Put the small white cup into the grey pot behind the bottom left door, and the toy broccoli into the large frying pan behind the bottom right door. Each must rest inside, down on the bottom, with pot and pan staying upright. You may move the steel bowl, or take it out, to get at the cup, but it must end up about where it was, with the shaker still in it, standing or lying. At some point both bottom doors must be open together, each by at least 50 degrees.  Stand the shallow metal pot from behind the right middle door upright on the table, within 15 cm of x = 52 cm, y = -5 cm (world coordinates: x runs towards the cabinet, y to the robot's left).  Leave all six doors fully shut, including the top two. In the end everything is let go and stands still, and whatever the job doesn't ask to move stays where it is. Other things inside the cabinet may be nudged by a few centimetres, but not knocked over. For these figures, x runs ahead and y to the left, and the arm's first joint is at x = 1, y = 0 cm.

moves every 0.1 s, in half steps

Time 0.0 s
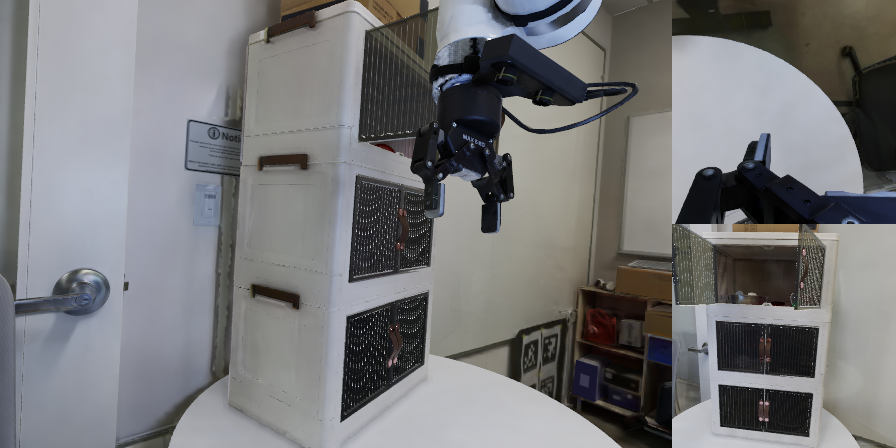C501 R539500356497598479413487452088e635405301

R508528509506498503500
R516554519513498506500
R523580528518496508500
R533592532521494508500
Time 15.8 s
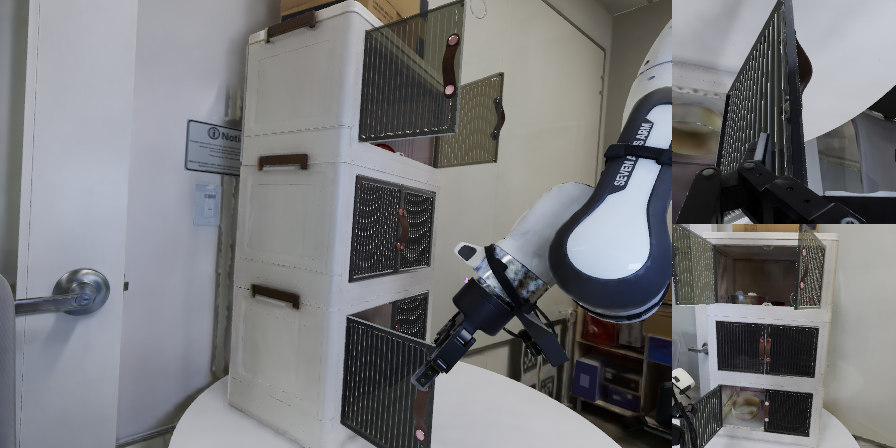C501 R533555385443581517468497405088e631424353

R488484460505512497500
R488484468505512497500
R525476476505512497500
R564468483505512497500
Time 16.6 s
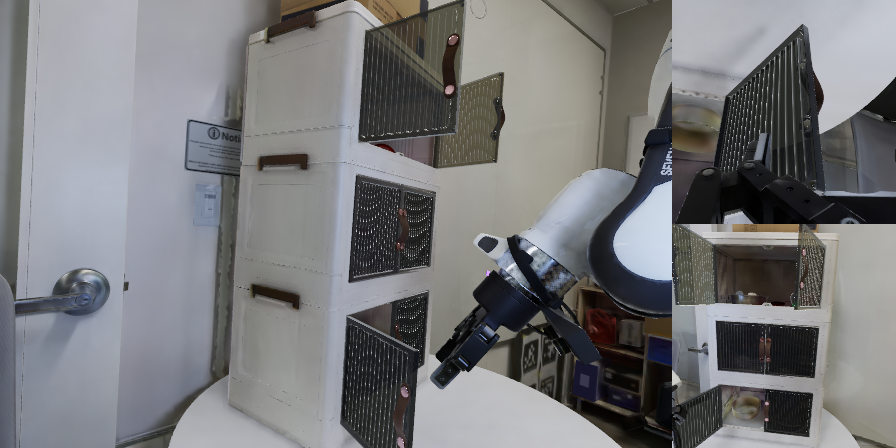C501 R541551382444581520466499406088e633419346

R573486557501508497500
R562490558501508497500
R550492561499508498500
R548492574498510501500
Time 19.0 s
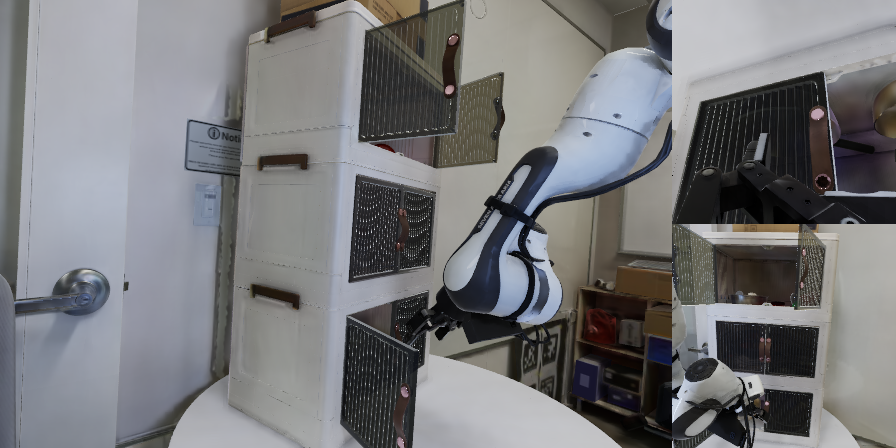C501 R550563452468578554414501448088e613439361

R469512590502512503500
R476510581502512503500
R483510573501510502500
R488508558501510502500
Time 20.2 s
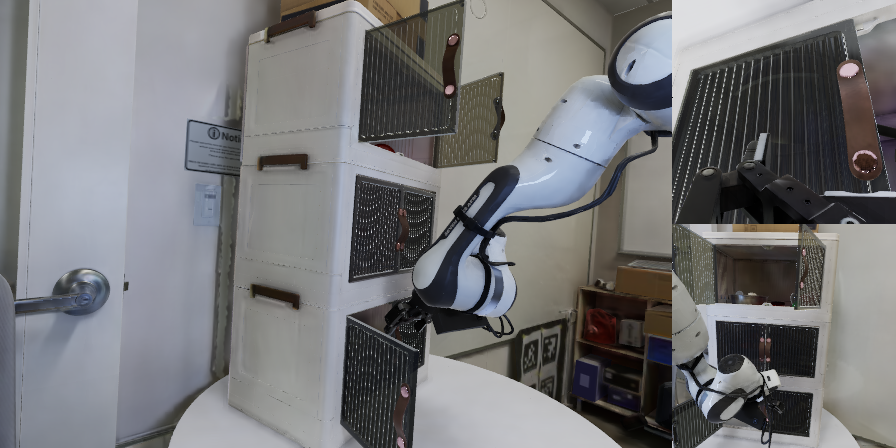C501 R543565470468577555414501449088e607450365

R502502520499508503500
R504502514499508503500
R506502510499508503500
R507502508498508501500
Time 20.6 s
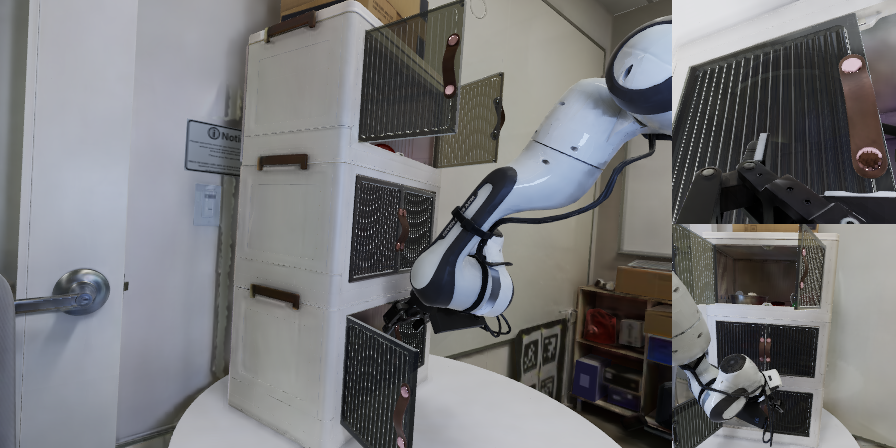C501 R542565471468577556414501450088e606451365

R509502507498508501500
R506500506500508500500
hold
hold
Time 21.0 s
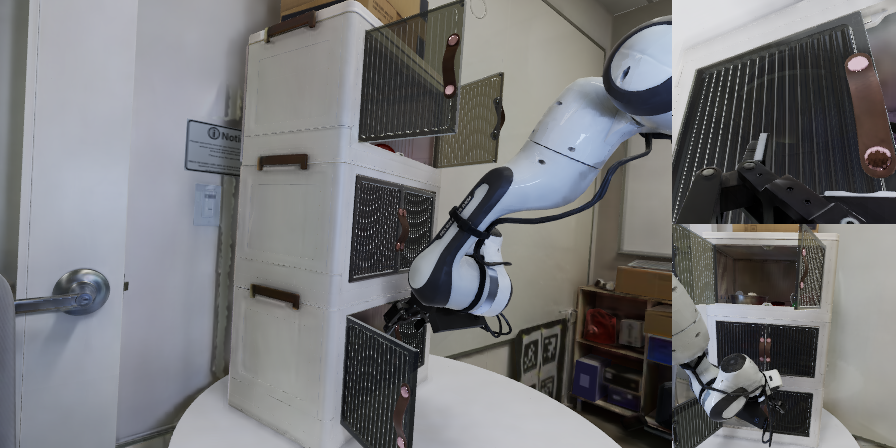C501 R543565472470577556412500453088e605451365

hold
hold
R504500502
hold
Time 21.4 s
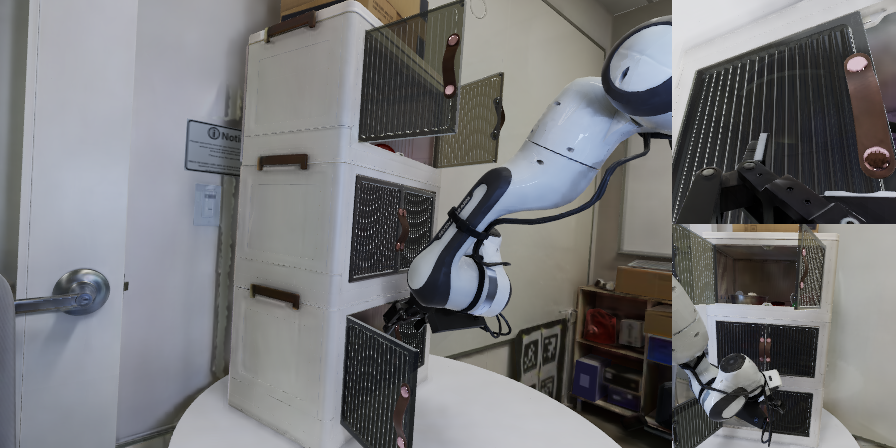C501 R543565472470577557412500453088e604451364

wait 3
R504500502
R510500506
R514500508
R518500510
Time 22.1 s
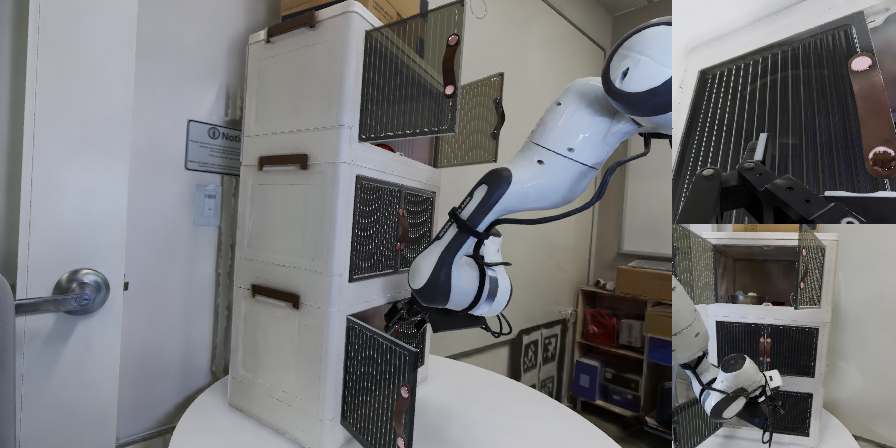C501 R544565473471577557411501454088e604451364

R519500509
R518500510
R529500502498498501500
R538500494497496499500
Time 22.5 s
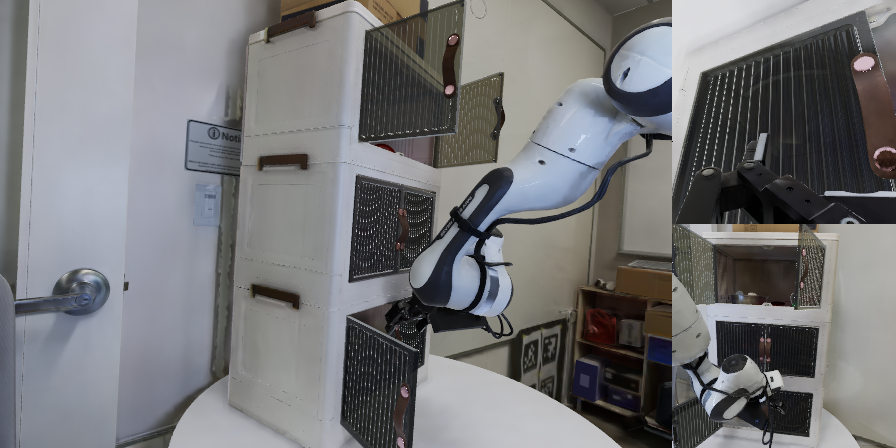C501 R545565473470577556411499454088e606451365

R565492480495494496500
R590486468493492492500
R590484468495492491500
R606474468493494488500
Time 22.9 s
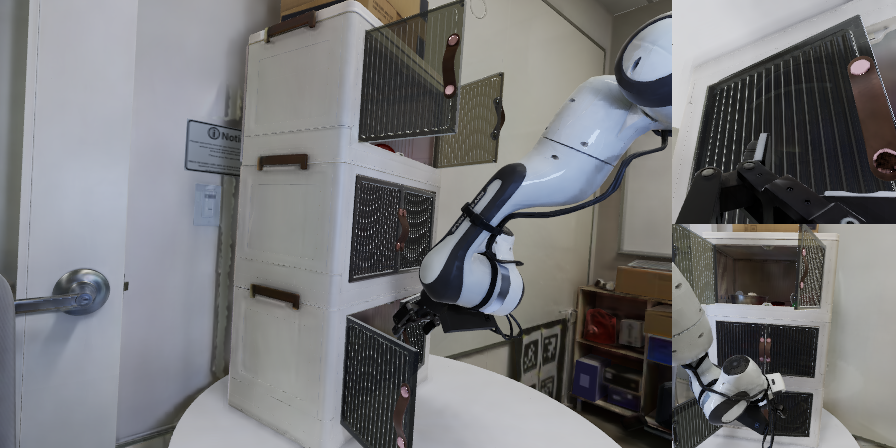C501 R549566470469579553412497453088e611448366

R618464468493494488500
R623456469493494488500
R631446478493492488500
R632440483491492489500
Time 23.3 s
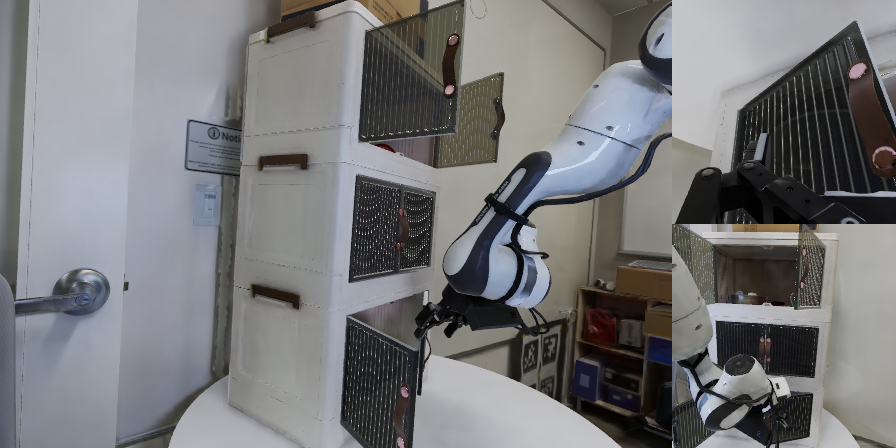C501 R562565465472584547412498452088e619441365

R629430491494492490500
R626428505495492491500
R623430516498492492500
R615434523498492492500
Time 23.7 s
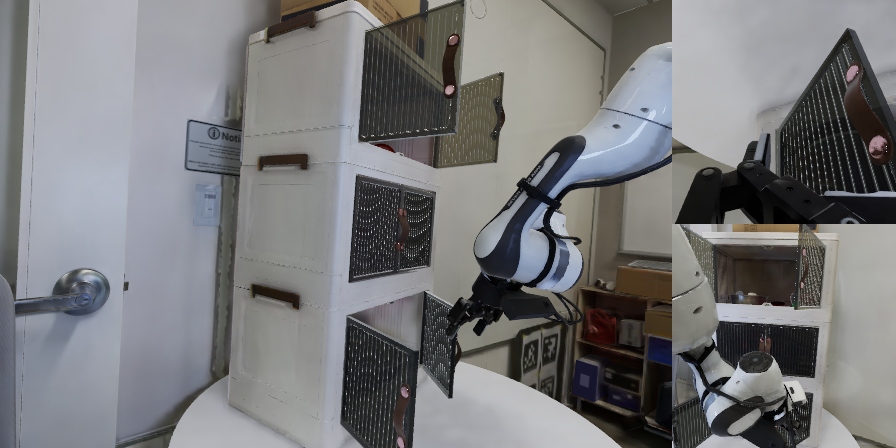C501 R580562464475588541413498451088e629435363

R607440532498492492500
R597446538496492493500
R588452543496490493500
R581462550495488491500
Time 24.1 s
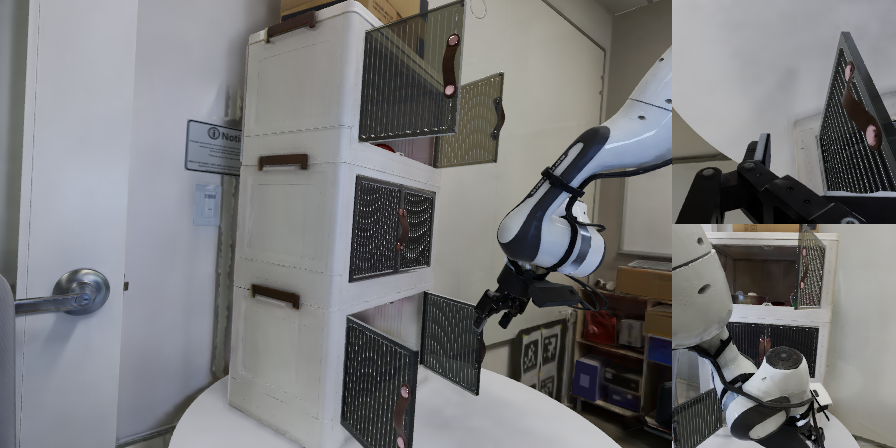C501 R596559469477590537413498450088e637432362

R576470555493488492500
R553476543496490493500
R548488542495488491500
R545498541495488491500
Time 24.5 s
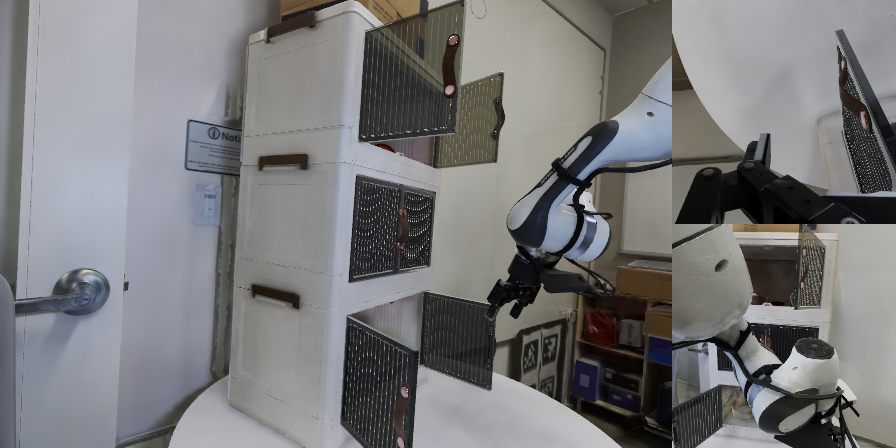C501 R605555476479592533414498449088e641433363

R547496505496490493500
R550490471500492496500
R551482437501494497500
R518480413503498498500
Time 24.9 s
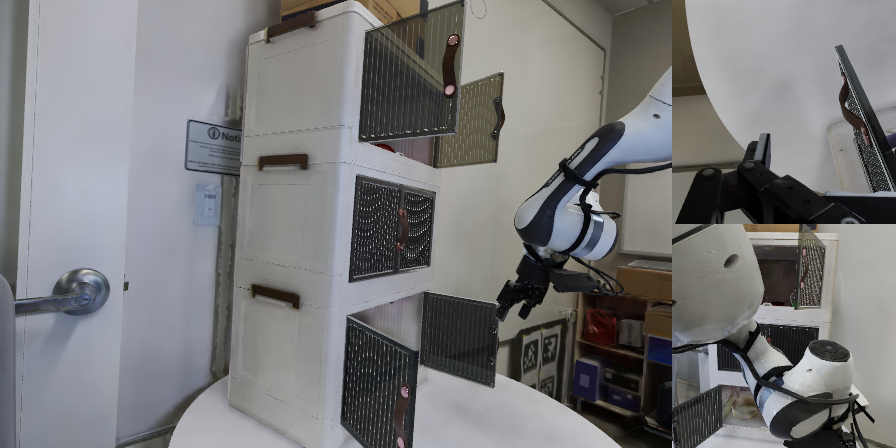C501 R611555476479592532414498449088e643433363

R487474399507504500500
R457472388510506501500
R459474403509506499500
R458474404509508499500
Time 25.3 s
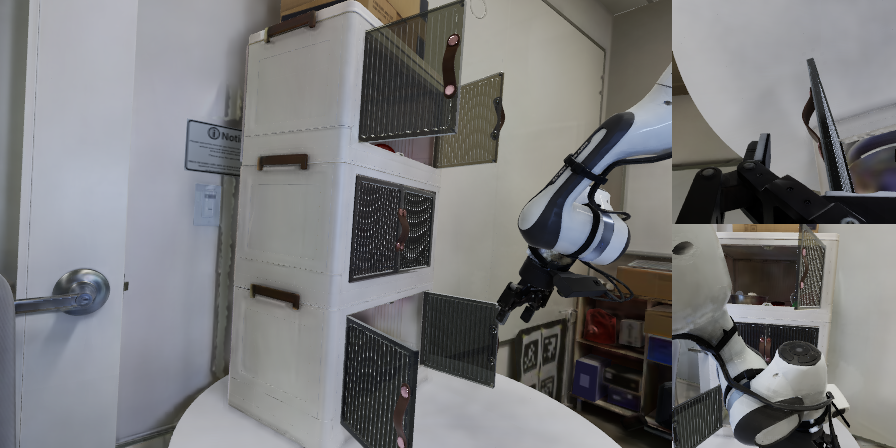C501 R605554465478591536413498451088e642427358

R457472407509508499500
R450472404510510501500
R461474418507508500500
R452466431506500499490
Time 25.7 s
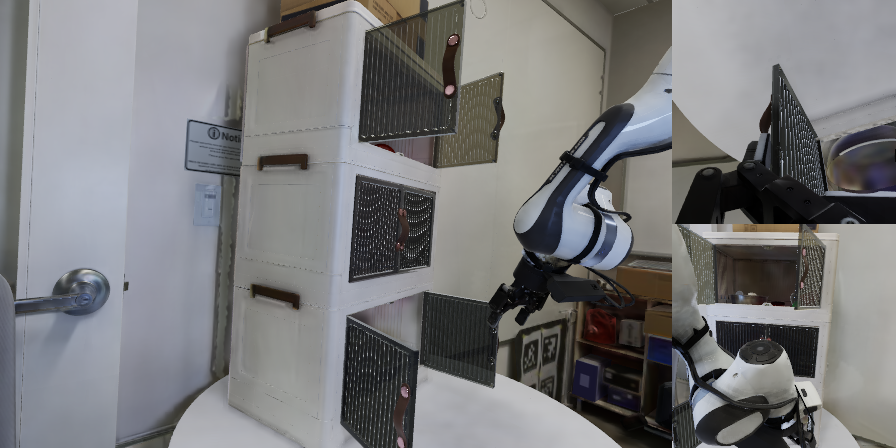C501 R597554456478589539411498454087e638424354

R445458442506492499490
R433450449506486499493
R450456458504488500500
R445454463504482500490
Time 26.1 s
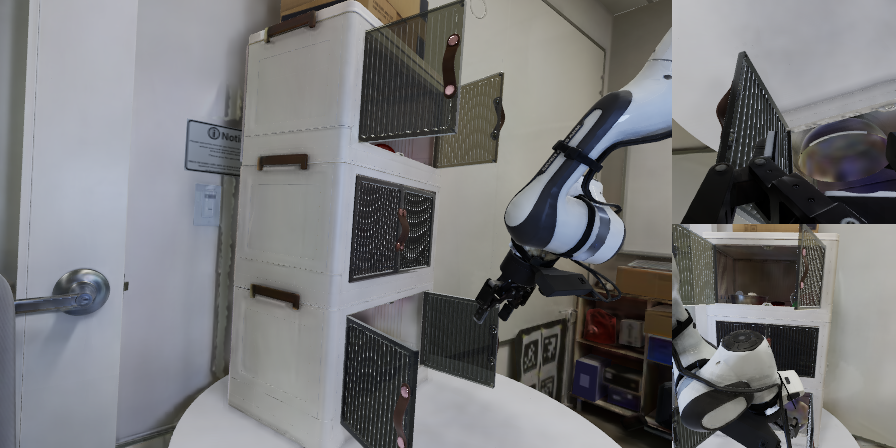C501 R587549452475588540414499450078e635422351

R441452467503478498490
R430450472501470497490
R446456476500472496500
R432442482502466496490
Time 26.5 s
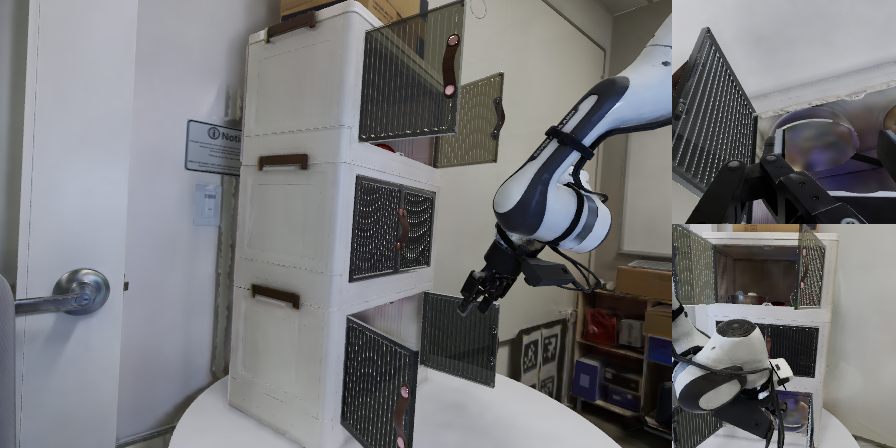C501 R576544450471588537419497441067e634420348

R415430485504458495490
R403406485506454499480
R399386485507454500488
R417366486510460501490
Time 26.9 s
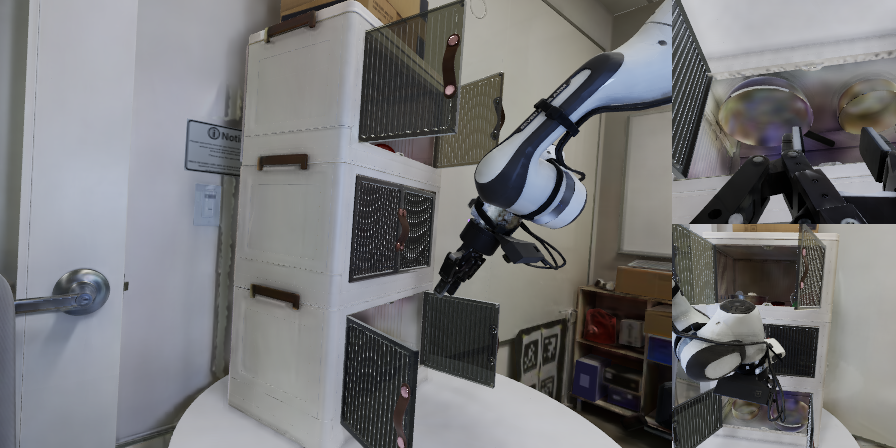C501 R559533449462587532431497427046e633418346

R437356484511466503500
R458346480512474505500
R472340477511480507500
R488338475514486508500
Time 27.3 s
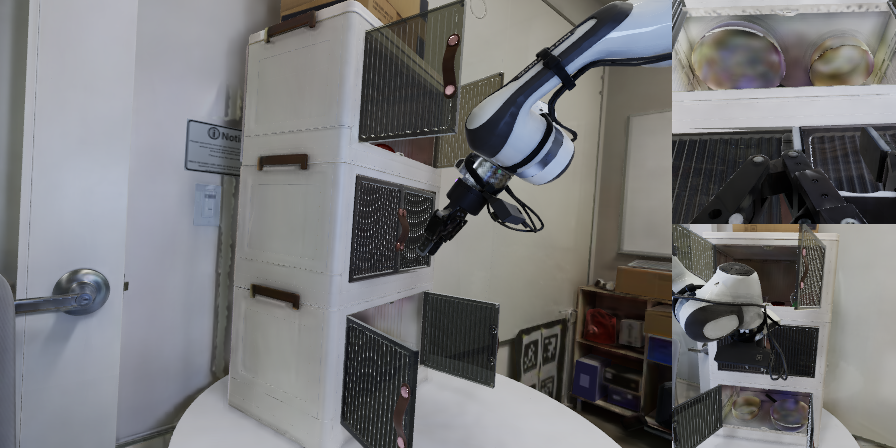C501 R549511449453582532439497421046e634414338

R498338473514490508500
R503340470514492508500
R505340469514492508500
R506342471516492507500
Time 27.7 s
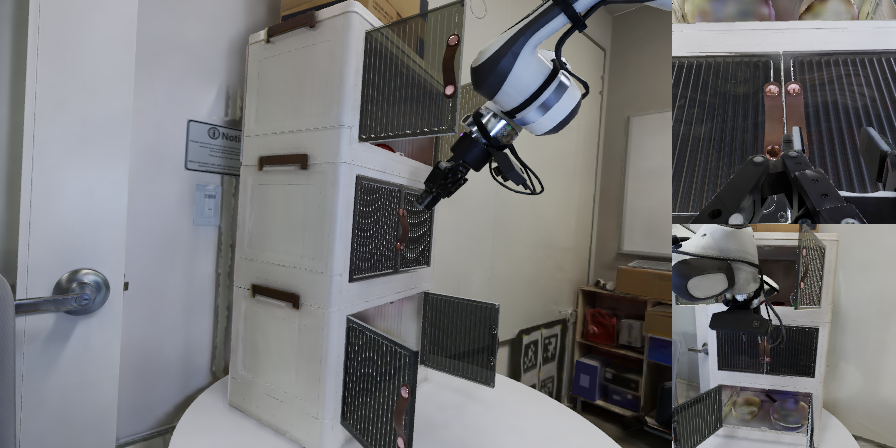C501 R546486447446576536441496419046e633409326

R504342472516494507500
R505344474516494507500
R505346474516496507500
R498352485515494510500
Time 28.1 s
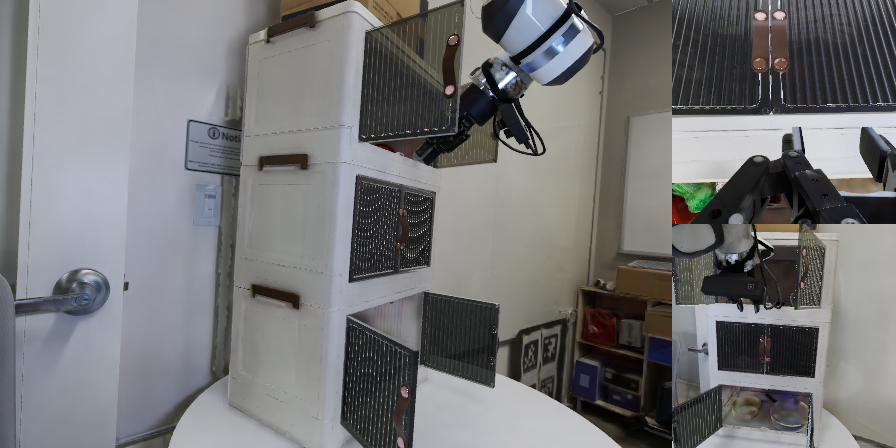C501 R544462445440569540442496418046e631406315

R490358492517492513500
R471392510516486516500
R455424526516482516500
R450456537514480515500
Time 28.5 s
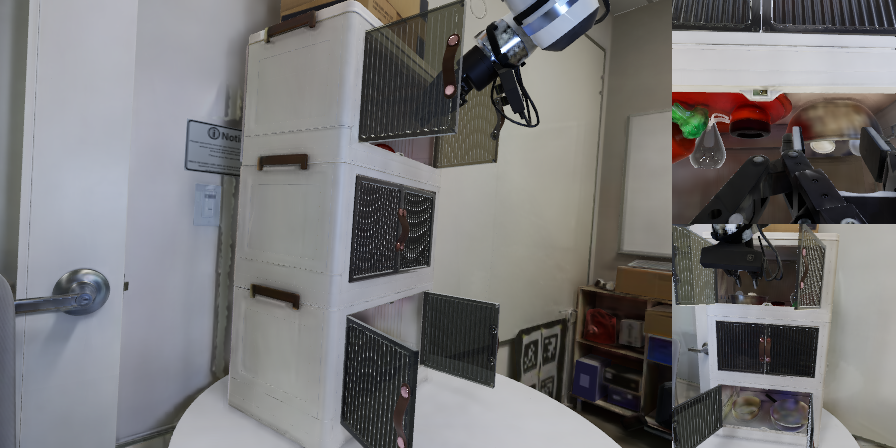C501 R539444445432560542446498416046e630406313

R437478551512478516500
R433490560513478518500
R434494565513478518500
R448496554513484513500
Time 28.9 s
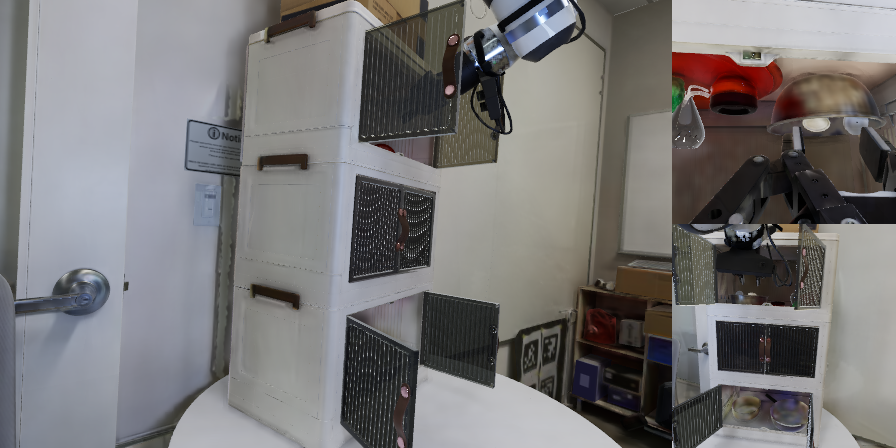C501 R530442451424554536455496411046e632408324

R454494548513488513500
R460490542512490512500
R462488534512490509500
R467488531512492509500
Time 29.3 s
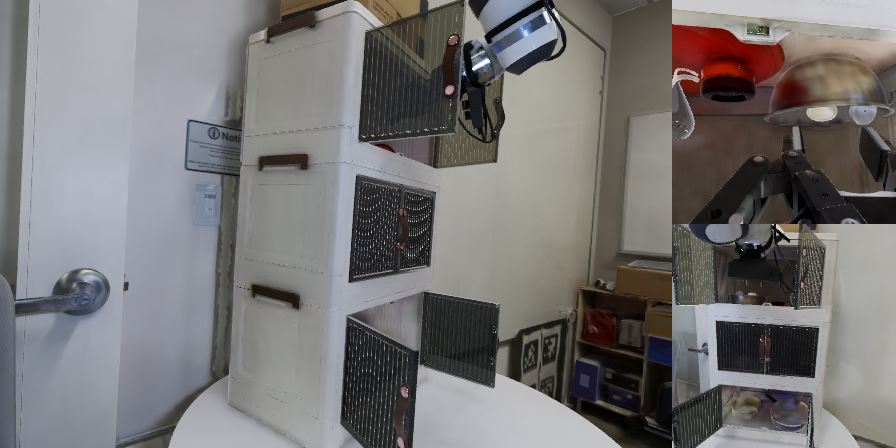C501 R525442456419548533460496408046e632411332

R472492528511492507500
R476494526510494506500
R479494524510494506500
R479494524510496506500
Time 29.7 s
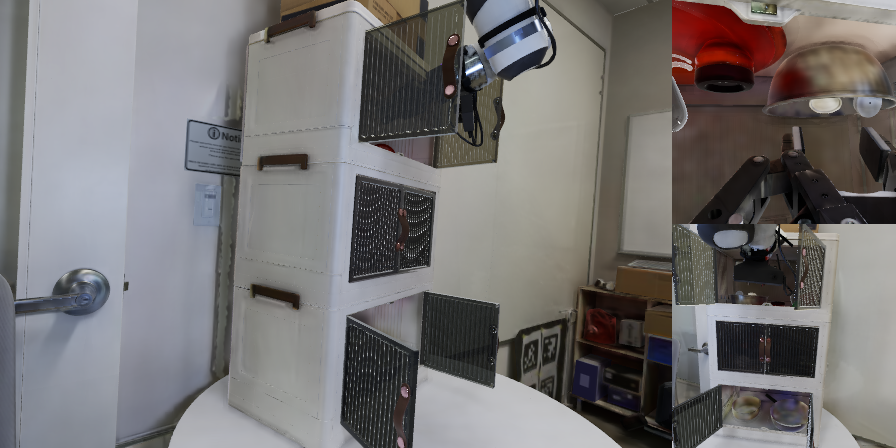C501 R522441458416545531463496407046e632413337

R480494521511496503500
R483496519511496503500
R490498515510498501500
R495498512509498499500
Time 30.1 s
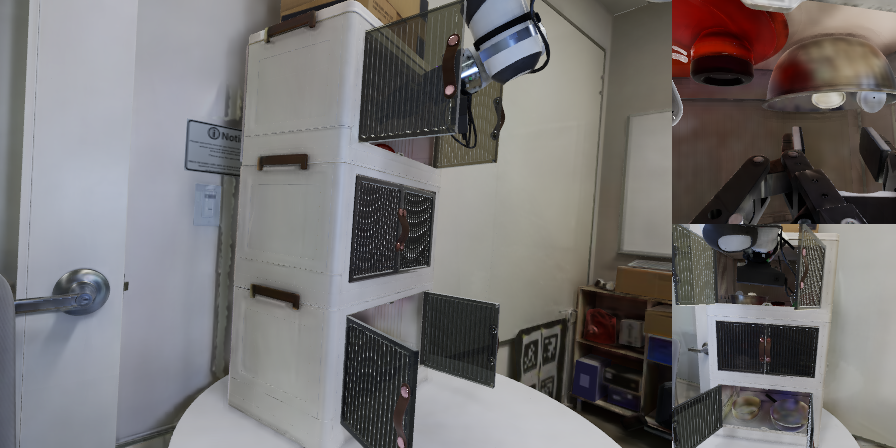C501 R520440460415543530465496407046e632415340

R497498511509500499500
R498498508508500498500
R499500505508500498500
R499502505506500499500
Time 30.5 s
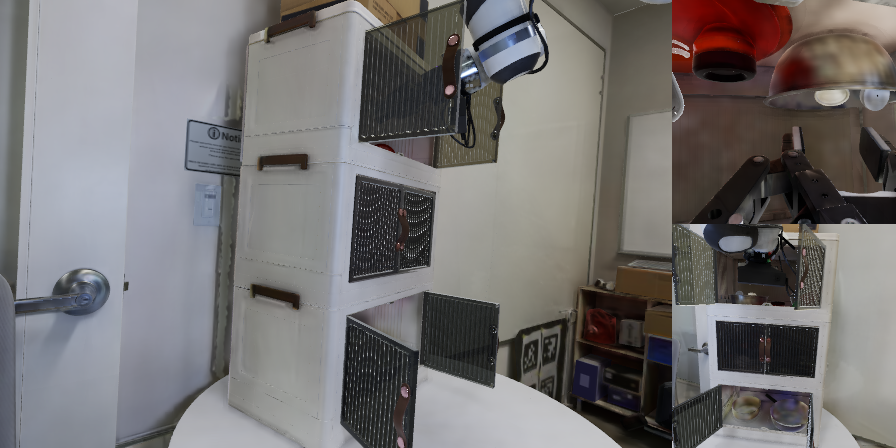C501 R519440461415542531465498406046e632415341

R500502504
R501504502
hold
hold
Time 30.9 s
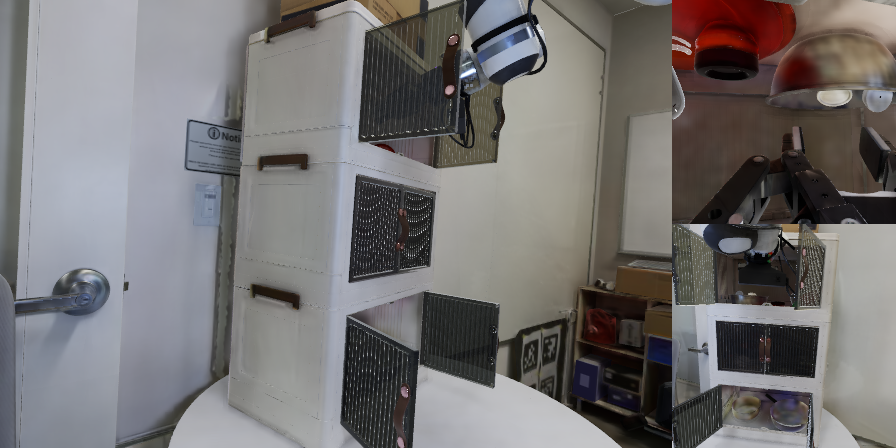C501 R519440461415542532465499406046e632416341

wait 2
R479510501501500502500
R455520503501500506500
R438528504501498509500
R425534507500498512500
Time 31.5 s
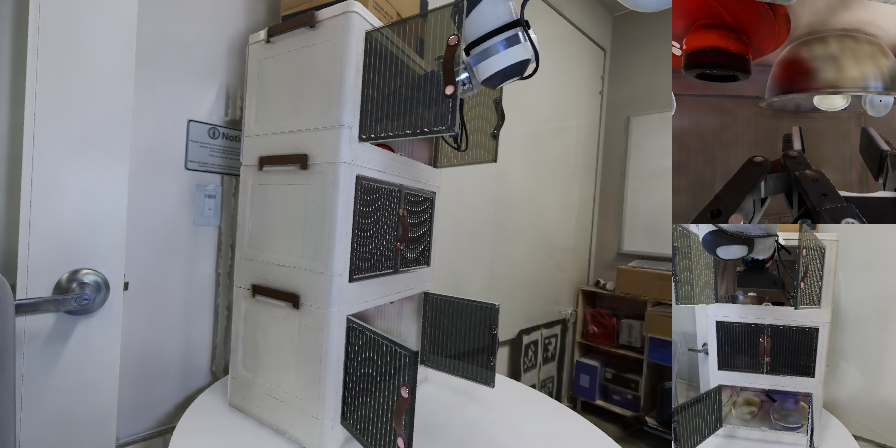C501 R514443461414540532465499406046e631417343

R430530511495496512500
R436526514493496511500
R457514514495496508500
R464510514494496506500
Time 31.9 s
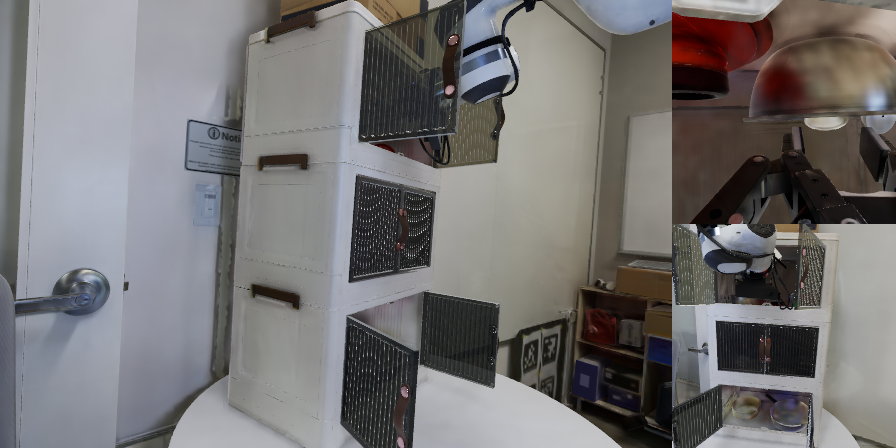C501 R506448461412537529467496406046e629421349

R468508512493496504500
R471506510493498504500
R472508507493498500500
R475510505491498496500
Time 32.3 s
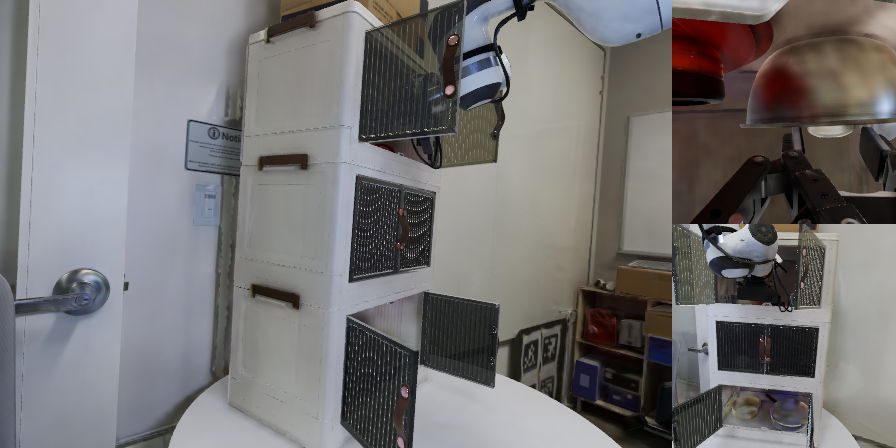C501 R503449463411536528468495405046e627424352

R478512506491498493500
R479514503491498493500
R480516502490496492500
R482516501490496492500
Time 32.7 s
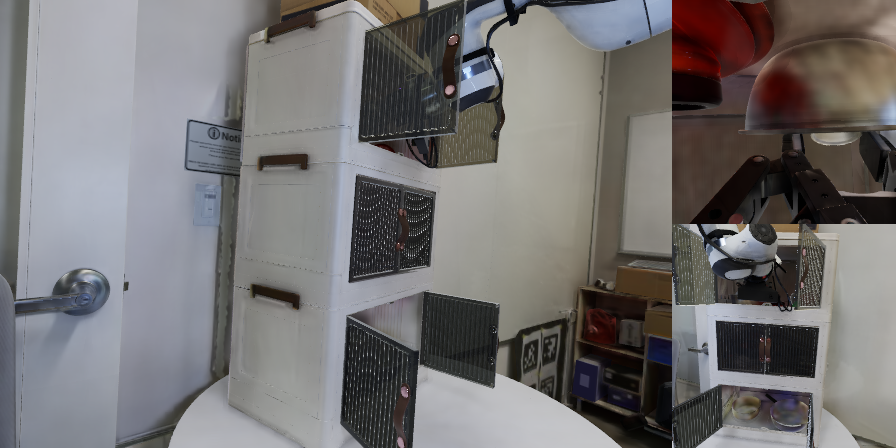C501 R500450464412539527469495405046e625426354

R488514500490498494500
R493512500491498496500
R496510498491498496500
R498510497491498496500
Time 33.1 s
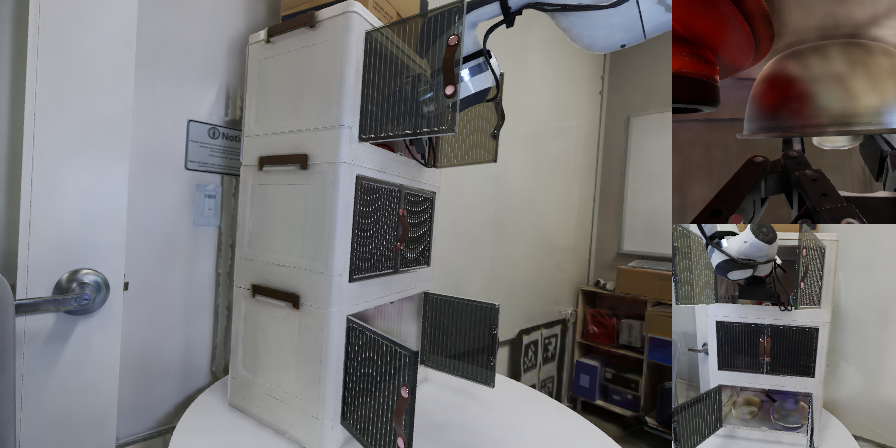C501 R499451464412541526469495405046e624427354

R498510497492500498500
R498508497492500498500
R498508497494500497500
R498504497
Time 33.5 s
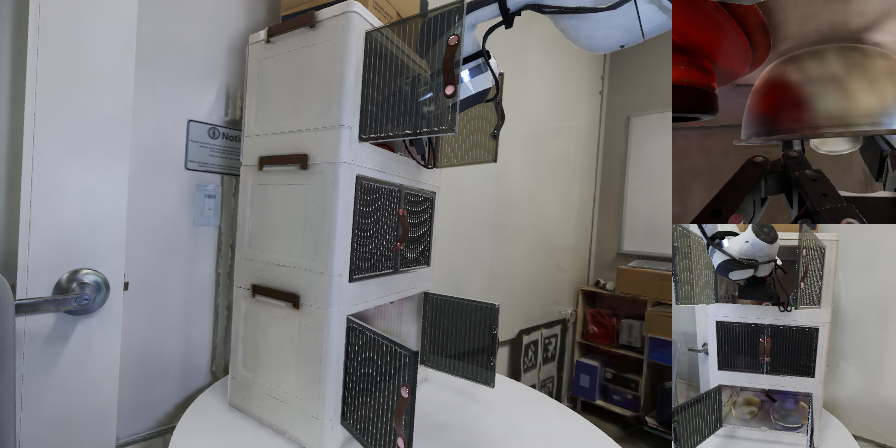C501 R499452464413542525469493405046e623427354

hold
hold
hold
hold
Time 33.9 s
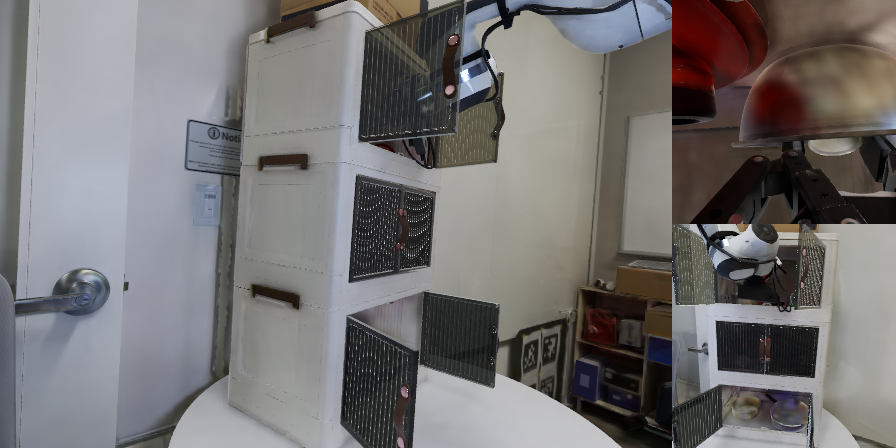C501 R499452464413543525469492405046e623427354

hold
R500500500501500502460
R500500500501500502460
R500500500501500502460
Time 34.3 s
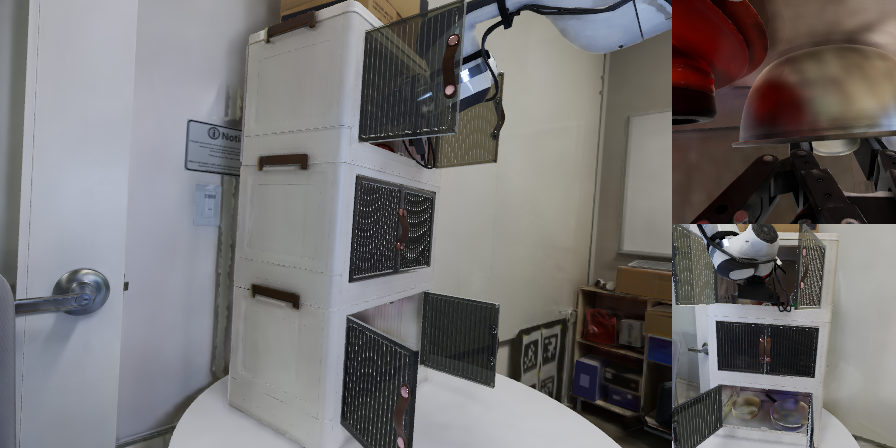C501 R499452464413543525469492405036e623427354

R500500500500500500464
R500500500501500502464
R500500500501500502464
hold
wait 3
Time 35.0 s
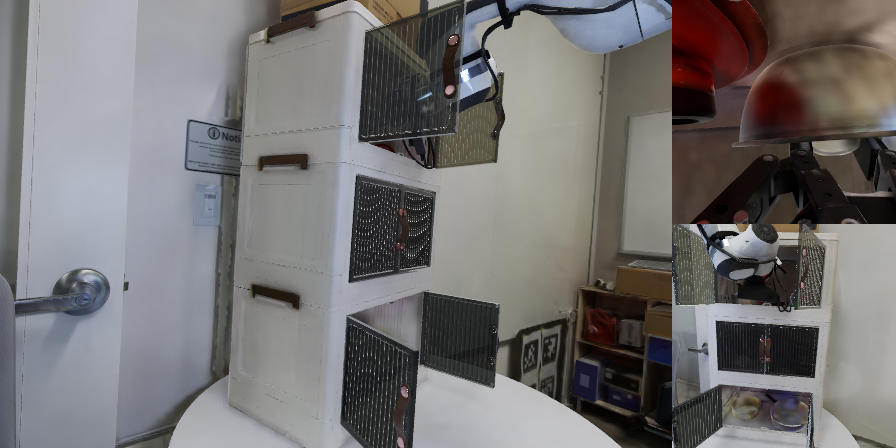C501 R498452463413543525469492405036e623427354

R506486499501504509490
R511472498498508517490
R517460497499510522490
R523454496499512522490
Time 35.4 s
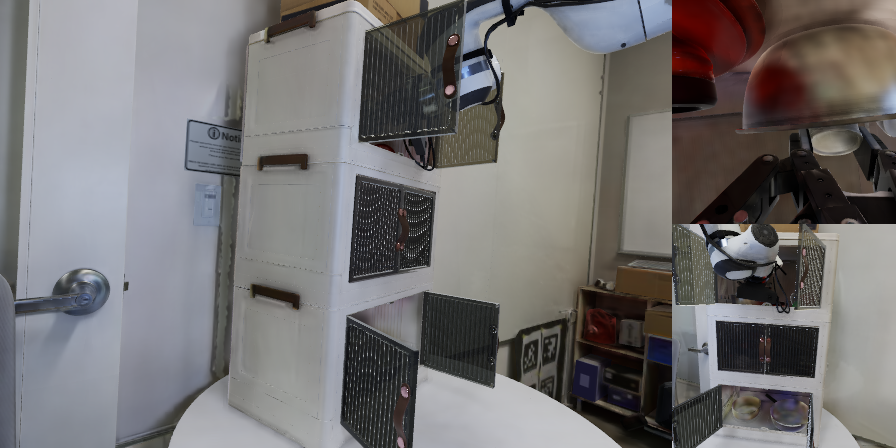C501 R499448464410535527467488406036e624427354

R528450493500512516490
R531448489500510512490
R538444485503508505490
R544440481505506501490
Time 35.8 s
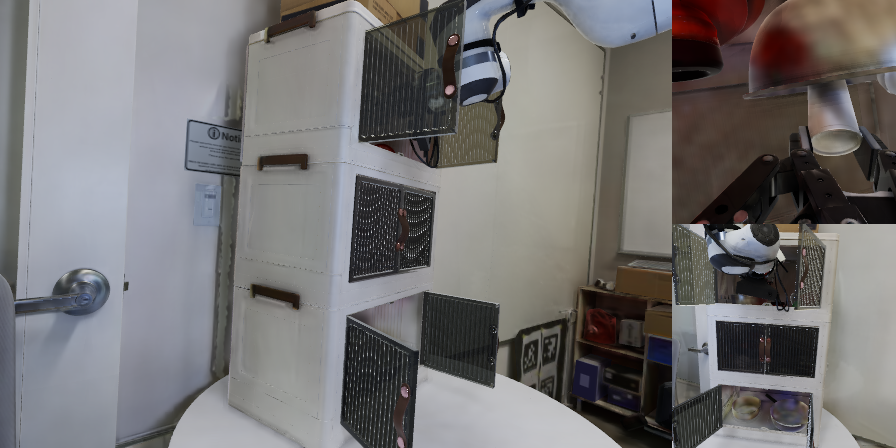C501 R502440465409527530465484408036e627425353

R553438480510502497490
R560438479512500493490
R571450467513498487490
R582462458513496483490
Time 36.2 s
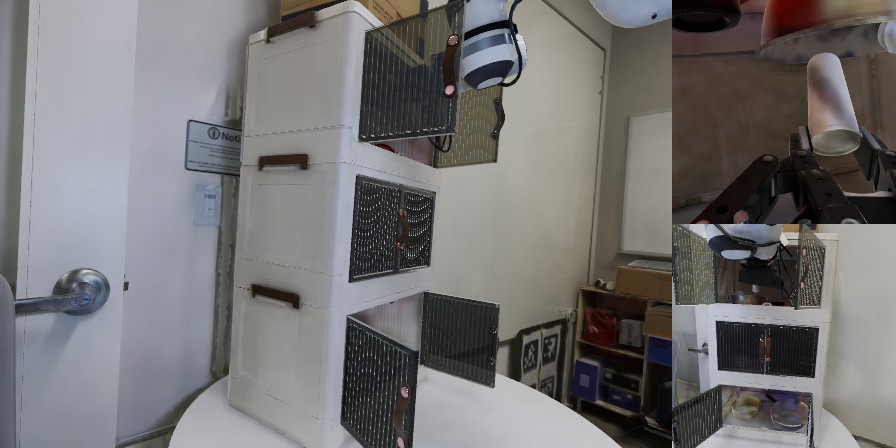C501 R510431465409526533464490407036e631421349

R592478448511498480490
R600490441508498479490
R582500447507500480490
R585512443503502477490
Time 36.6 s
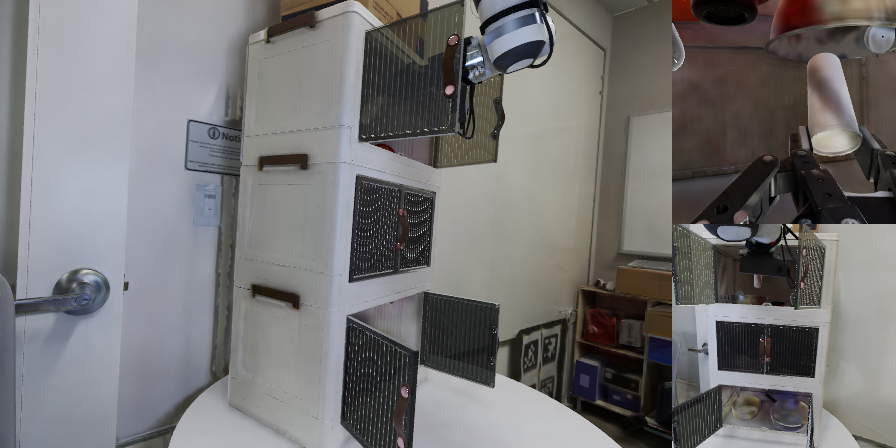C501 R521427461410530533465496407036e635414339

R587520442499504475490
R589522443496506474490
R595532441493510472490
R596542439488516472490
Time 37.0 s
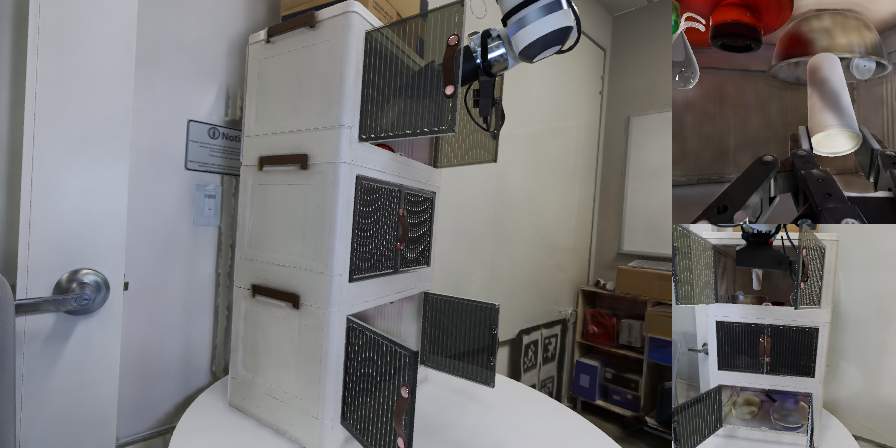C501 R532430456414539533464499407036e635410329

R593550438485520471490
R579564437482526473490
R567576437480530474490
R557584439479532475490
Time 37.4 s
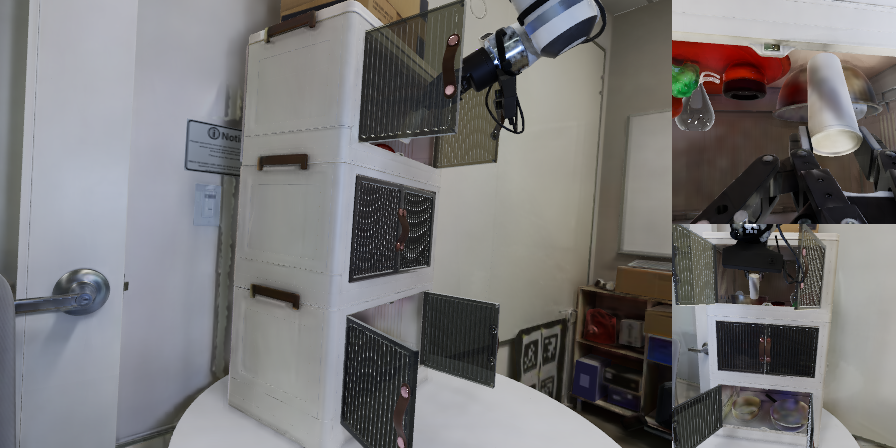C501 R540439450422551536456496410036e632407318

R549590446481534476490
R547592454481538476490
R543594458483538475490
R534566466489530481490
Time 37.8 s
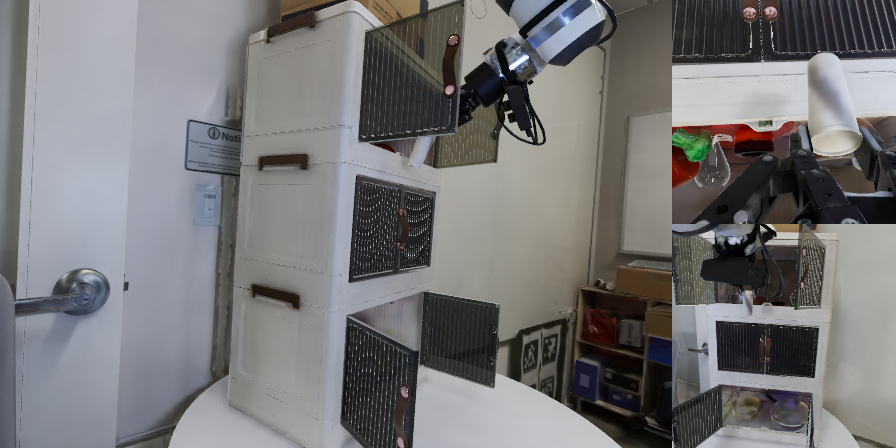C501 R544454444432561540444492418036e629406310

R529564471488530484490
R530568476489532486490
R528580477486534485490
R525564479490528487490
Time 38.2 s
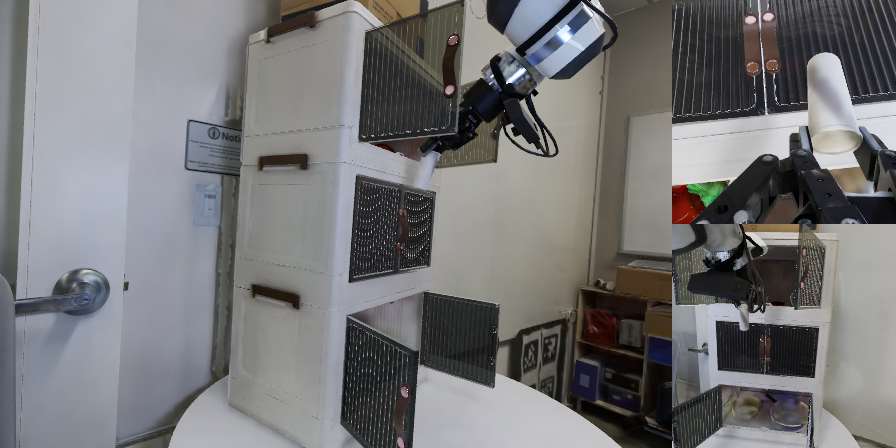C501 R545465440440568543434490425036e627406307

R522566482489530490490
R523568489489532490490
R524580490488534491490
R519562493491528493490
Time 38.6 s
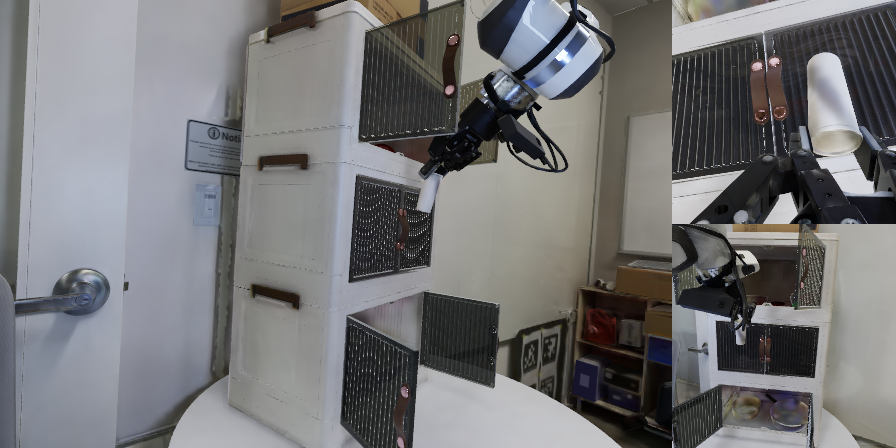C501 R547477438449573546425488435036e626406307

R515566498491528496490
R514572504490528499490
R511584507487530501490
R508566509489524502490
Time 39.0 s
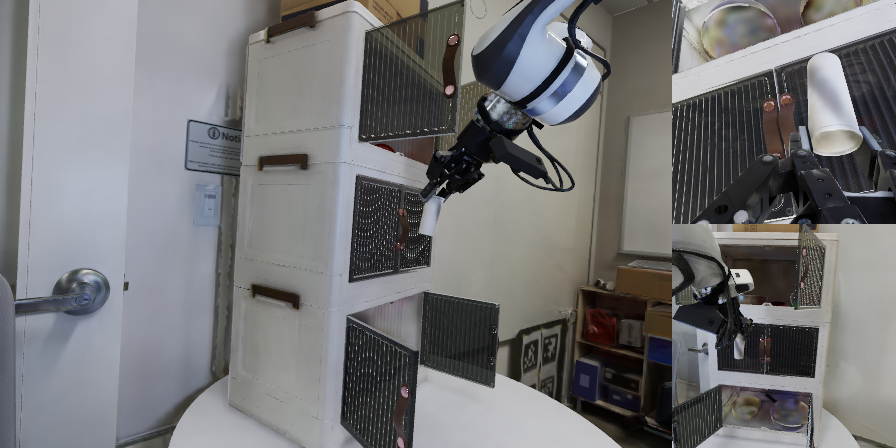C501 R548488437455576547418486445036e627407311

R506568510490526503490
R503572512490528503490
R502582511489530504490
R497568506490524506490
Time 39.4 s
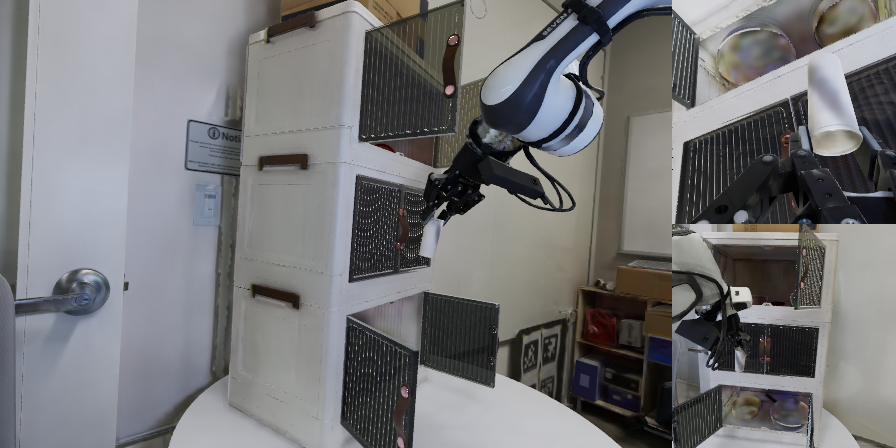C501 R549499438462579548412484456036e631408320

R494574506489524509490
R492578507489526509490
R491586505489528509490
R489566502491522508490
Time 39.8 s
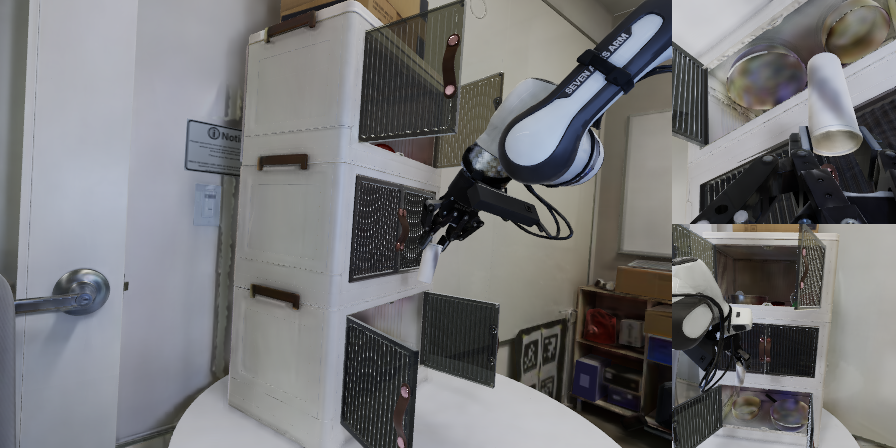C501 R549512438465581547408480467036e633410330

R486566504491518508490
R482566508493516509490
R480572514493516509490
R471580517495512512490
